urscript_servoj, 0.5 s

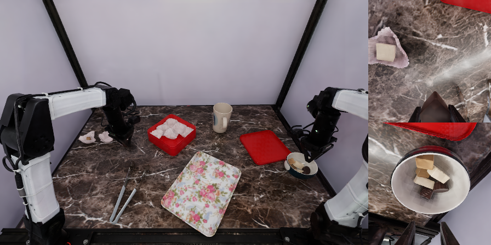R joints -10 95 74 -78 6 -38, 246 -471 115, -17 -5 -98, 43 -90 -3, 31. L joints -22 111 91 -68 1 5, 347 260 97, 2 -4 -100, -45 -89 2, 32. Camera -171 -3 652, 76 1 -65, 0 -100 -1
servoj([-0.1724, 1.6522, 1.2918, -1.3604, 0.0973, -0.6697]) # right
rq_move(171) # right
servoj([-0.3762, 1.9357, 1.5841, -1.1781, 0.0179, 0.0941]) # left
rq_move(169) # left

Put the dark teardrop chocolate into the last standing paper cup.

rq_move(173) # right
servoj([-0.0367, 2.1226, 1.8600, -1.2814, -0.0010, 0.0634]) # left
rq_move(197) # left
